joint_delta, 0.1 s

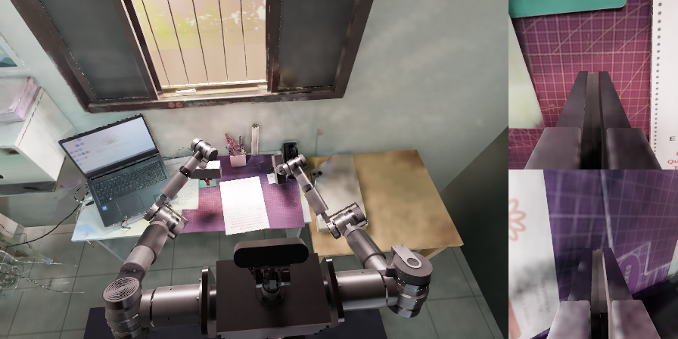R joints 151 -96 -116 -46 9 71 -71, 712 -121 26, 58 5 -82, 81 8 58, 0. L joints -144 -93 136 -62 -36 104 -40, 613 227 92, 0 0 -100, -6 -100 0, 0. Camera -159 38 1314, 56 -3 -83, -8 -100 -2

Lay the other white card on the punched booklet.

R497500498507502494497500 L500500500500500500500501
